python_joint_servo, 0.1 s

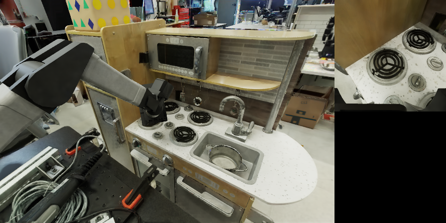R joints 2 153 109 -5 -37 -37, 588 98 155, 50 62 -61, 78 -62 1, 52. Camera 194 -328 580, 63 55 -54, 64 -77 -4
arm.servo_j([0.028, 2.678, 1.899, -0.091, -0.644, -0.640])
arm.gripper.move(0.052)

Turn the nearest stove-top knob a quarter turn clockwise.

arm.servo_j([0.027, 2.759, 2.006, -0.172, -0.659, -0.694])
arm.gripper.move(0.053)
